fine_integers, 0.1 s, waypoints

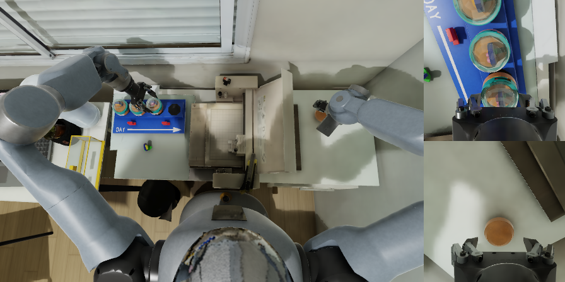R 469 -396 76, 27 -21 -94, 60 80 0, 79. L 506 295 78, -9 -33 -94, 97 -22 -2, 64. Camera 145 9 1002, 22 5 -97, 1 -100 -5
46944,-39612,7586,8878,26632,-1592,7913,50594,29454,7792,22733,18217,-4155,6379

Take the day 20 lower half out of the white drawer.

46924,-39663,7646,8910,26659,-1607,8032,50776,29438,7216,22628,18194,-4144,2231
